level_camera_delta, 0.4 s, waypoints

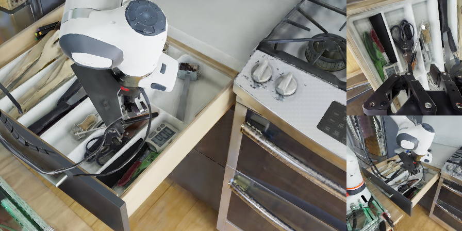R -115 783 697, -22 93 29, -52 -36 77, 39. Camera 827, 0 76 64, 100 0 0

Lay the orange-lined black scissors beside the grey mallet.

R505590535509512504501
